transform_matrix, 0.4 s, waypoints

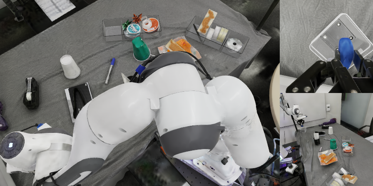R 336 533 140, 1 1 -100, -98 -22 -1, 26. Camera 14 371 1055, 35 -29 -89, -65 -76 -1
matrix: 0.221 -0.975 0.005 0.336 -0.975 -0.221 0.013 0.533 -0.011 -0.008 -1.000 0.140; gripper: 0.026

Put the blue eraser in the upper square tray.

matrix: 0.217 -0.976 0.004 0.339 -0.976 -0.217 -0.001 0.532 0.002 -0.003 -1.000 0.111; gripper: 0.000
